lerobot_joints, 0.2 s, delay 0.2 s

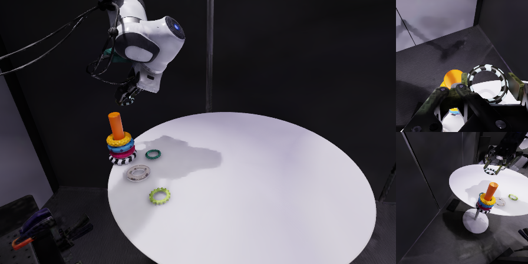R joints -4 20 15 -112 47 117 56, 553 253 237, -18 69 -70, 96 29 3, 58. Camera 205 -498 539, 59 64 -49, 72 -69 -2
{"j1.pos": -4.3, "j2.pos": 20.3, "j3.pos": 14.8, "j4.pos": -111.6, "j5.pos": 46.5, "j6.pos": 117.2, "j7.pos": 55.9, "grip.pos": 66}

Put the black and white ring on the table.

{"j1.pos": -3.0, "j2.pos": 36.4, "j3.pos": 13.4, "j4.pos": -94.0, "j5.pos": 41.0, "j6.pos": 115.5, "j7.pos": 59.4, "grip.pos": 21}
